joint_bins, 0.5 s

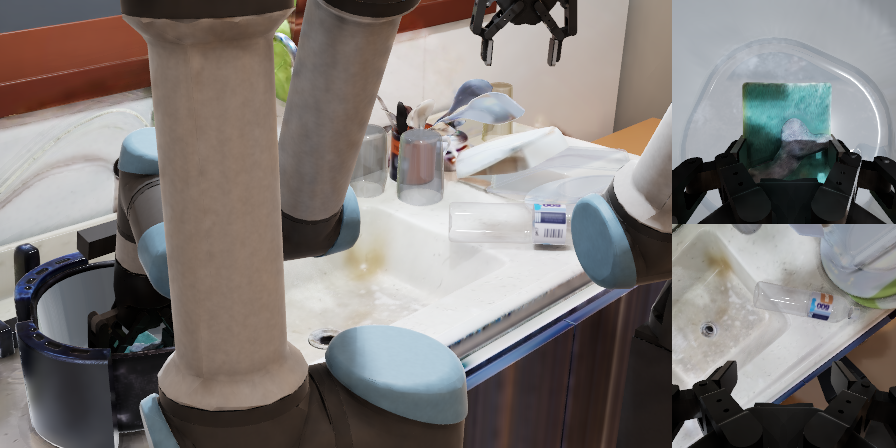R joints -204 -117 115 -89 -89 17, 333 -300 313, 3 0 -100, -65 -76 -2, 85. L joints -202 -86 145 -162 -84 -22, 414 304 36, 24 1 -97, 1 -100 -1, 67. Camera -449 796 636, 67 -63 -40, -69 -73 0

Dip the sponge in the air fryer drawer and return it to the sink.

128 128 128 128 128 128 255 128 132 129 123 128 128 80
